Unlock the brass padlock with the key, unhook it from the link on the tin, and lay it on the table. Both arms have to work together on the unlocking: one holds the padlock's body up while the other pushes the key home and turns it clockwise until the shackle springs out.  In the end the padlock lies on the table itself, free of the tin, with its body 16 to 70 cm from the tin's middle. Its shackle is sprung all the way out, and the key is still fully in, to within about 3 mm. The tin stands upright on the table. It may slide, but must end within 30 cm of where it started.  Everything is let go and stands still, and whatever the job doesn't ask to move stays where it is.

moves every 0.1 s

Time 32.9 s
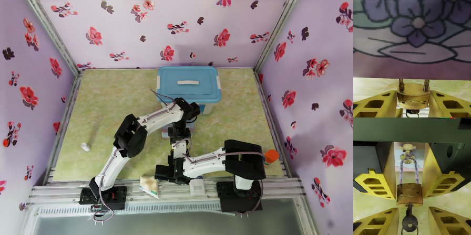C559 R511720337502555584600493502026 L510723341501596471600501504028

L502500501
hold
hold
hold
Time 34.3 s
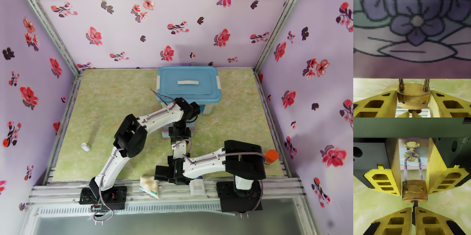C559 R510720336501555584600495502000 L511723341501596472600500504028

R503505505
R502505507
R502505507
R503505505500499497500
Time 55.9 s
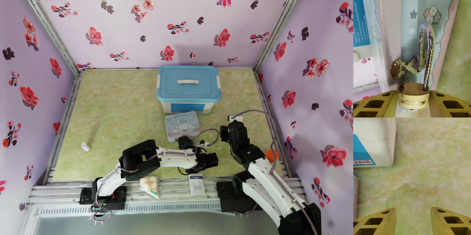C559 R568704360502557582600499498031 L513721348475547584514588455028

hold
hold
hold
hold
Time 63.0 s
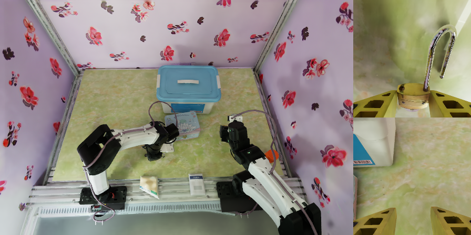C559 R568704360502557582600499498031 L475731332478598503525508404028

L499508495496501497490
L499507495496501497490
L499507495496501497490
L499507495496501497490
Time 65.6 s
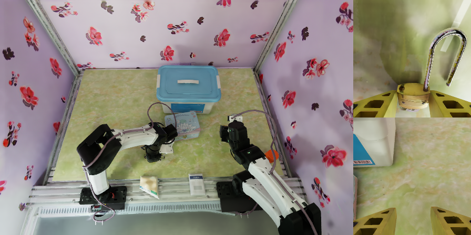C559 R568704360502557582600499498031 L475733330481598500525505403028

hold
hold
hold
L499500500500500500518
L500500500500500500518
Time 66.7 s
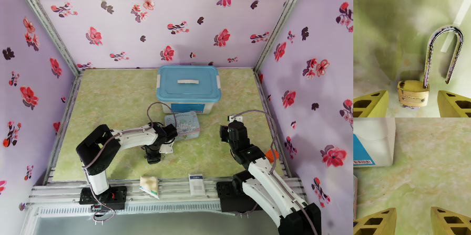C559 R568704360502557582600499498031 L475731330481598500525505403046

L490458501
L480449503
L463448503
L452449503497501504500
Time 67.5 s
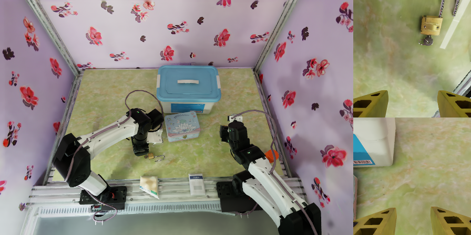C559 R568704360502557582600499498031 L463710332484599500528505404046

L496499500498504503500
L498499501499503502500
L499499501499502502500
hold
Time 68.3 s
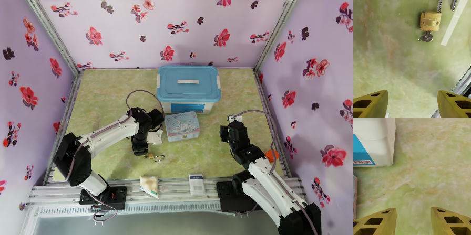C559 R568704360502557582600499498031 L463710332482598499525504403046

hold
hold
hold
hold
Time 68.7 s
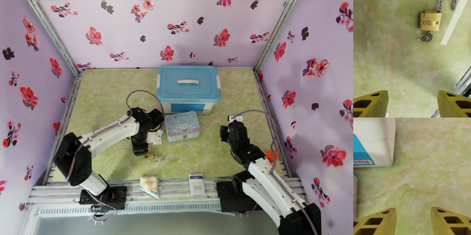C559 R568704360502557582600499498031 L463710332482598499525504403046

hold
hold
hold
hold
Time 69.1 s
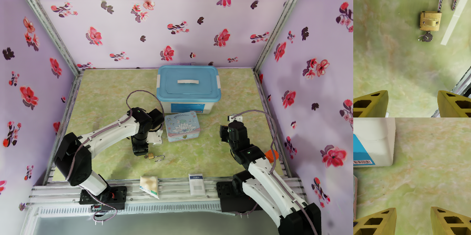C559 R568704360502557582600499498031 L463710332482598499525504403046

hold
hold
hold
hold
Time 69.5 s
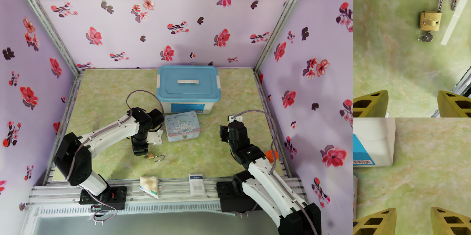C559 R568704360502557582600499498031 L463710332482598499525504403046

done
